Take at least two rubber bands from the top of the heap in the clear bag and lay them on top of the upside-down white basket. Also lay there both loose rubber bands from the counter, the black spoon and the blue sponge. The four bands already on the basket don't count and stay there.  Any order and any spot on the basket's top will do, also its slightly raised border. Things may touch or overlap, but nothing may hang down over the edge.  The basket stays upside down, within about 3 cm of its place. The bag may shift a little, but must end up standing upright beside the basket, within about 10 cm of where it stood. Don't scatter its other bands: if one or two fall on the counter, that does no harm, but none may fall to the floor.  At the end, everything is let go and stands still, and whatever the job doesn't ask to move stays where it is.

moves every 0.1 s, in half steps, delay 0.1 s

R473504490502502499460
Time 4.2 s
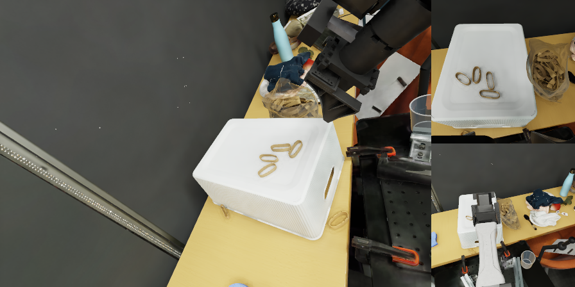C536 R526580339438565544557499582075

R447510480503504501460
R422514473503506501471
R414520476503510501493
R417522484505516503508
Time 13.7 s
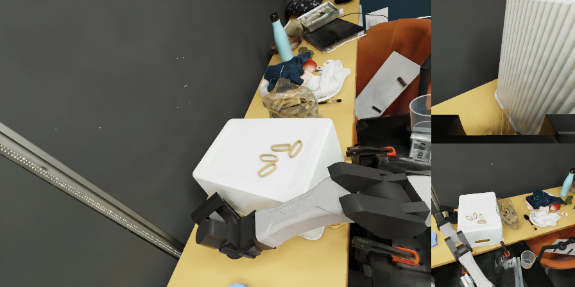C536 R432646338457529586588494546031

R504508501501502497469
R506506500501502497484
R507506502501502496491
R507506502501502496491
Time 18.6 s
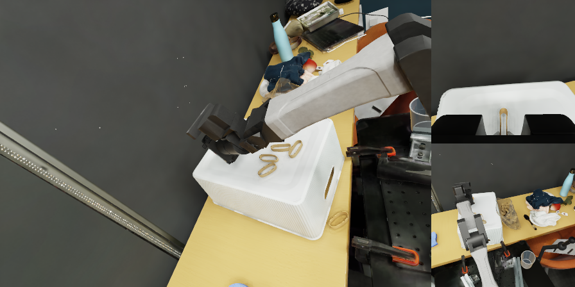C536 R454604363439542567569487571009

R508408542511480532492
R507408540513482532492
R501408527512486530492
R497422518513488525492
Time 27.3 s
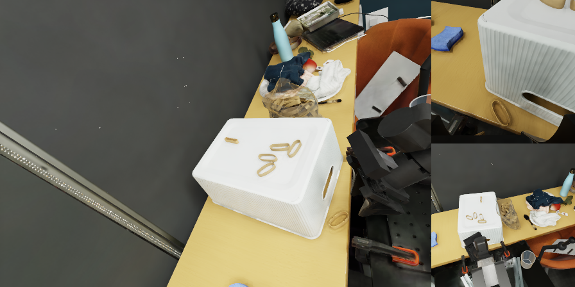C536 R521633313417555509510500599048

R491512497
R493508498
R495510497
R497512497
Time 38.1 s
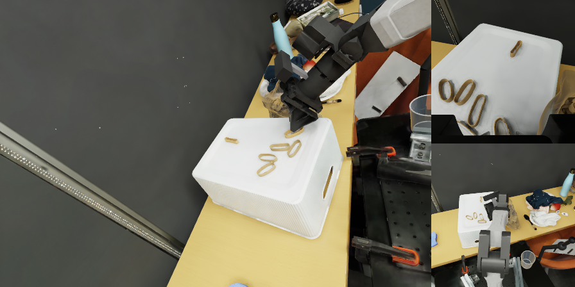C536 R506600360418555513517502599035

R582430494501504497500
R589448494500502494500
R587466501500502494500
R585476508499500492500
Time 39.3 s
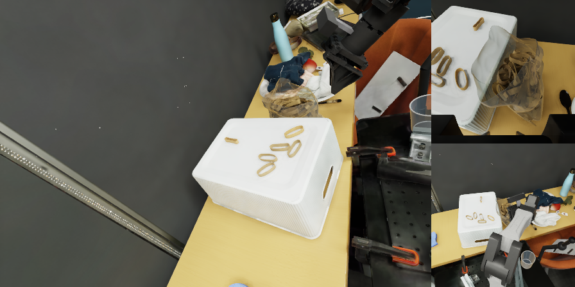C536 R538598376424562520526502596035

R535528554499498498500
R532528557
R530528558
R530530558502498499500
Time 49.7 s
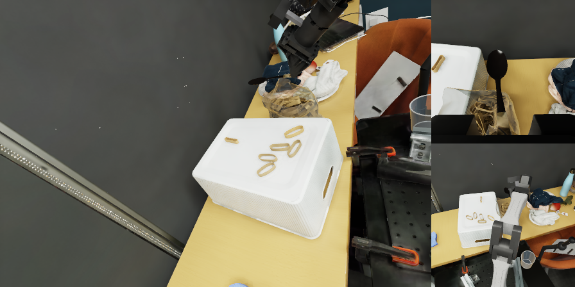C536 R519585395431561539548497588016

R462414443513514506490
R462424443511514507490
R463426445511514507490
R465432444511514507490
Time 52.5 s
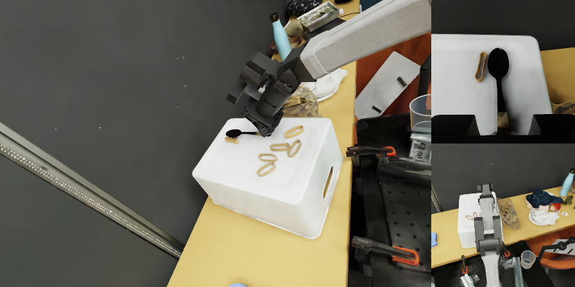C536 R485607370439568541555499584016

R505488515502504506490
R507488515502504506490
R507488515502504506490
R507488515502504506490
R506488513501504504490
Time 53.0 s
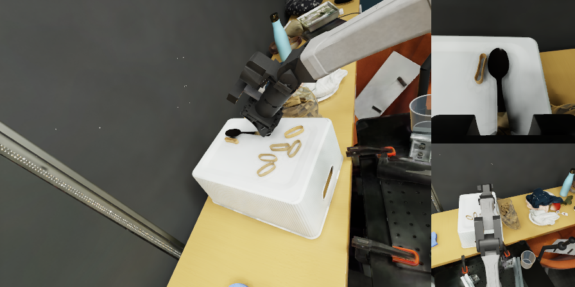C536 R485608371438567541555499584016

R507488508
R506488506
R503488503
R503490501
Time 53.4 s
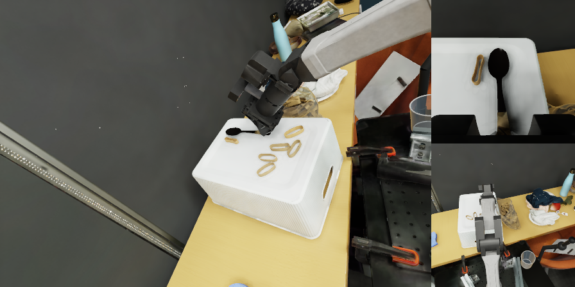C536 R485608372438567541555500583016

R503490501
R502490499
R502490499
R502490499
R502490499
R502490499
R502490499
R501490497
R499490498
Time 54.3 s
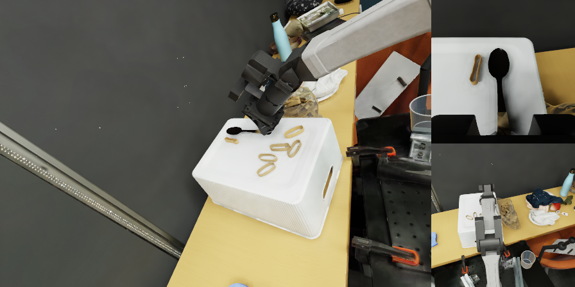C536 R486608372439567542556499583016

R497492499
R496492499
R494492500
R496492499
R494494500
R496494499
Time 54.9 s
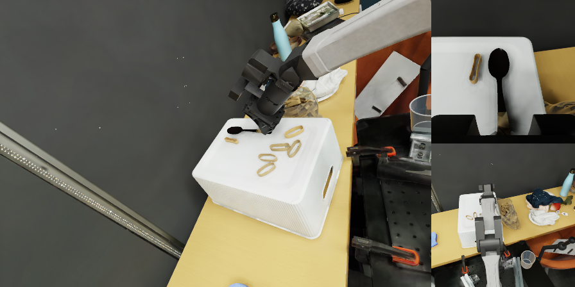C536 R486607372439567542557499582016

R496496499
R496496499
R496496501501500502519
R496496501501500502519
R496498501501500502518
R496498501
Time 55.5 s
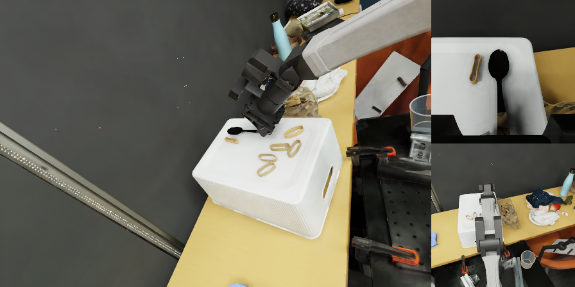C536 R486607372439567543557499582035

R496498501
R496498501
R500476500
R504456499
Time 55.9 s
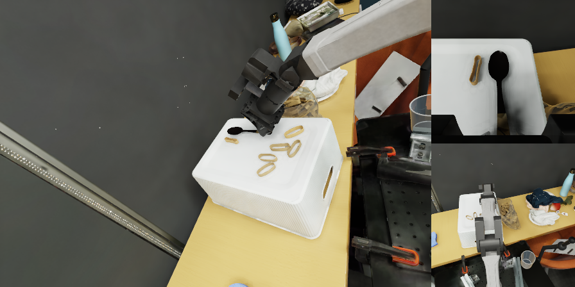C536 R486607372439566543557499582035

R510430499498498501500
R516414499
R536418501497488497500
R554432505495478491500
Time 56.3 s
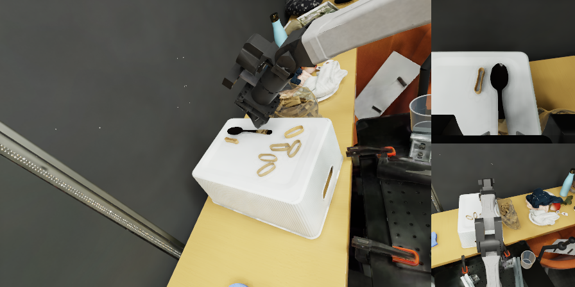C536 R485596373436564543556500583035

R575464509493468485500
R586490511492462482500
R590512506489458480500
R587520501489456480500
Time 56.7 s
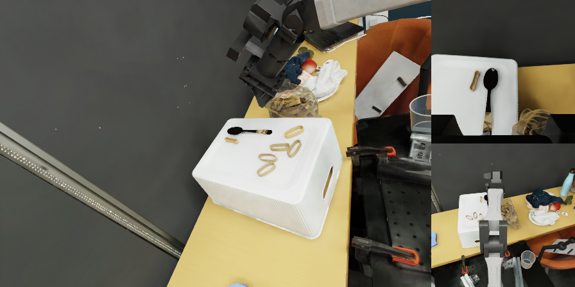C536 R496586378433565536547499588035

R558516489493466485500
R547518489494468489500
R543520490495472491500
R544518494495474491500
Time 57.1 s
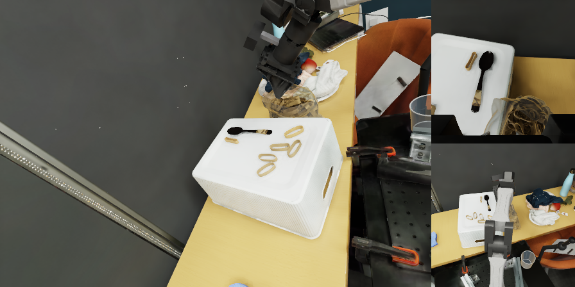C536 R506587380433569526535499594035

R539514497496482493500
R534516501496486495500
R525516498497488497500
R520516497497490497500
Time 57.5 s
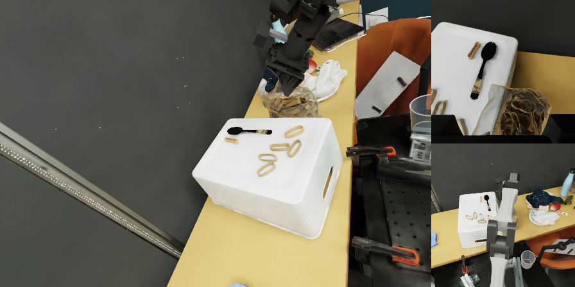C536 R511588381432570521529500596035

R522520497496492495500
R525522498496492495500
R526524496494492496500
R526524496494494496500
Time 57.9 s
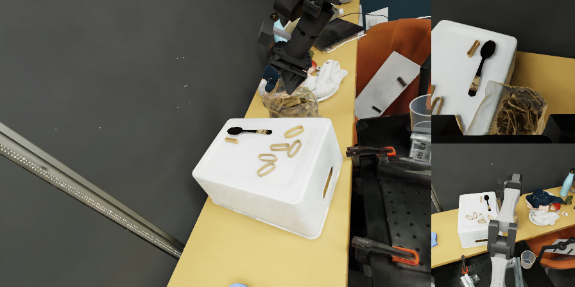C536 R513589383431570520527499596035

R522520495494494496500
R515516493496494495500
R509514491496494495500
R508514491496496495500
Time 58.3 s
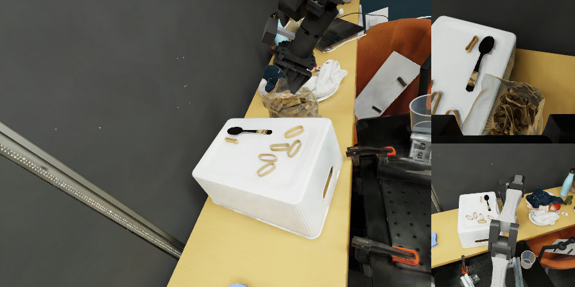C536 R515590384432570519526499597035

R508512491494496496500
R508512491495496497500
R506512492495496497500
R505510496
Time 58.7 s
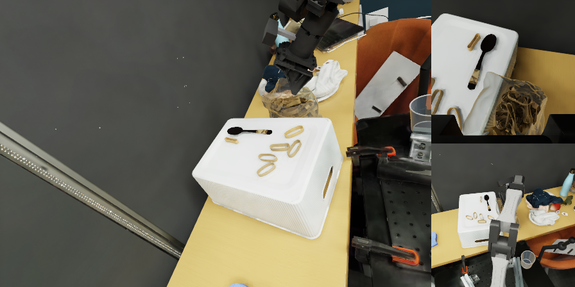C536 R516590383432571517525500597035

R504508499
R502508499
R500506500
R499506503
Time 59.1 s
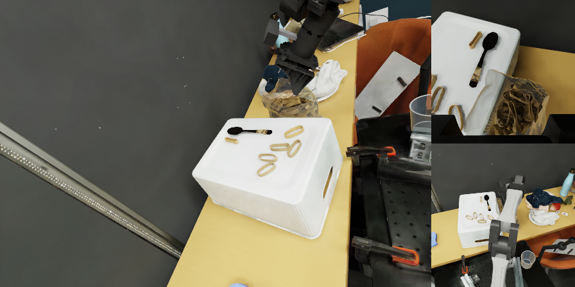C536 R516590382432572516524501597035

R499506503
R499506503
R499504503
R499506503
R499506503
R499504503
R499504503
R499504503
R486524515
R477540525
R475538527
R475534525
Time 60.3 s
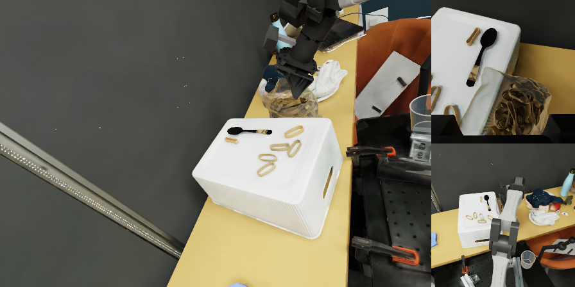C536 R515596383433573514524503597035

R474520523508500504500
R474514523510500505500
R477520520508502504500
R484520514
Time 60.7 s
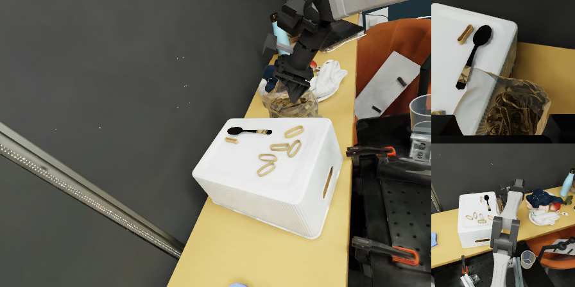C536 R513600387432572515524502597035

R486524509
R487522506
R487522506
R487524504
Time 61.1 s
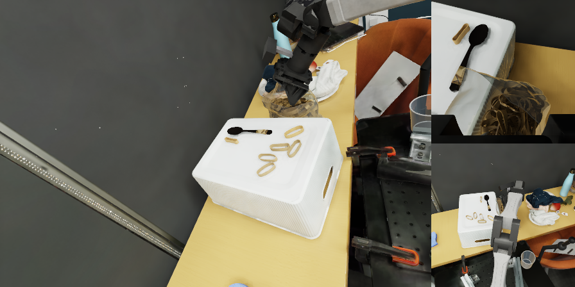C536 R512602388432572516524501597035

R487526504
R488524502
R488518502
R489514499
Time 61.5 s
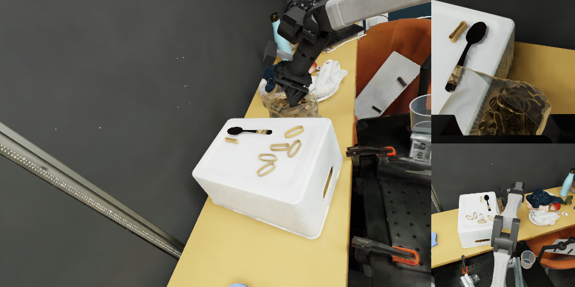C536 R512604389432571516524501597035

R489512499
R491512499
R491514499
R493512498
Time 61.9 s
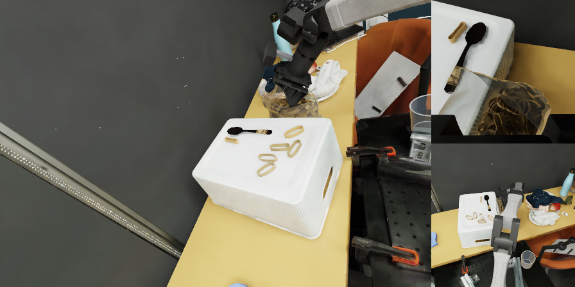C536 R511605389432571516524501597035

R495510497
R497510497
R499508496
R499508496
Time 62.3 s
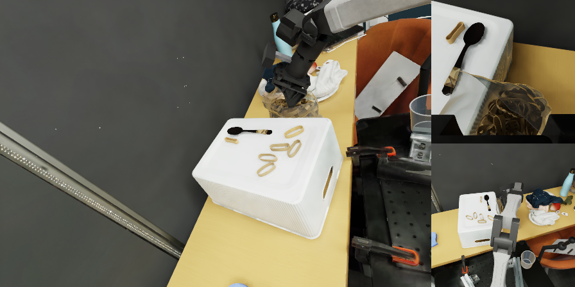C536 R511605389432571518525500597035

R499506496
R501504496
R501504496
R501504496
R501504496
R501504496
R501504496
R501504496
R501502496
R501502496
R501502496
R501502496
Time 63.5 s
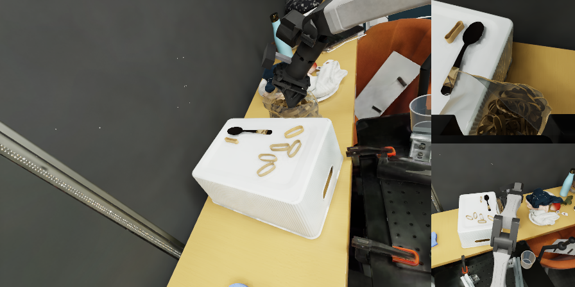C536 R511606389432571518525500597034

R501502496
R501502496497498499466
R501502496497498499466
R503500503499500498480
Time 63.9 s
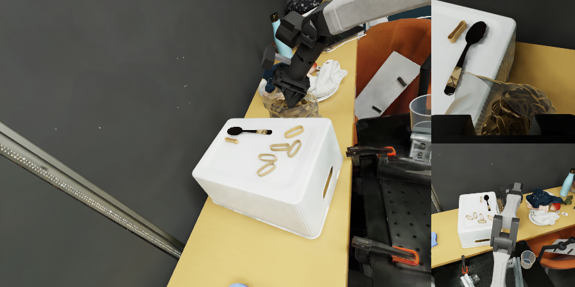C536 R510606388432572516524501597016

R506496511502502499489
R506496511502502499489
R506496511502502499489
R505496509
